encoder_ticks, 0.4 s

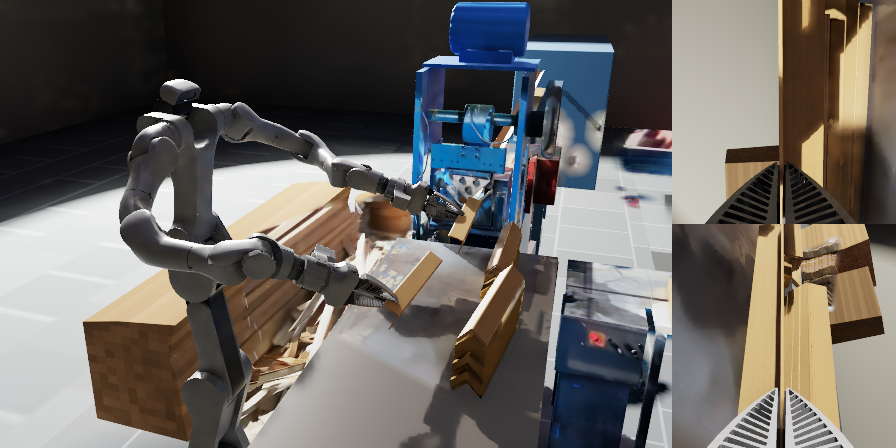R joints -60 -58 -12 -71 -12 33 42, 471 -346 161, 76 50 -43, 50 -1 87, 4. L joints 39 58 64 -114 22 50 -11, 531 246 181, 96 -1 -27, -27 0 -96, 3. Base. Camera 790 -1663 840, -31 89 -34, 95 33 0
1366,1393,1912,1240,1911,2424,2521,4,2488,2713,2771,749,2294,2620,1920,3,0,0,2048

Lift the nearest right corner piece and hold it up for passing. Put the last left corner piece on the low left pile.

1507,1459,1852,1411,1834,2547,2467,0,2460,2554,2770,1074,2313,2439,2072,0,0,0,2048
